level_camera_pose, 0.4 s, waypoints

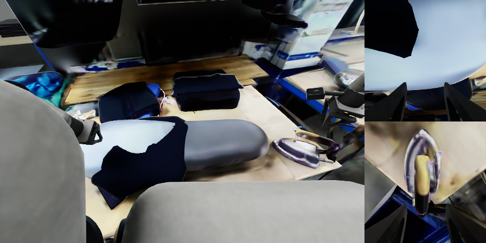R 513 366 339, 0 100 3, 47 -2 88, 46. L -306 382 278, 2 94 34, -100 -1 7, 45. Base. Camera 571, 0 73 68, 100 1 0
R628591335500600503547498588046 L424596320502594534400499507045 B500500500

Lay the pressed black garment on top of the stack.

R629591334500600503547497588046 L424596319502594534400499507045
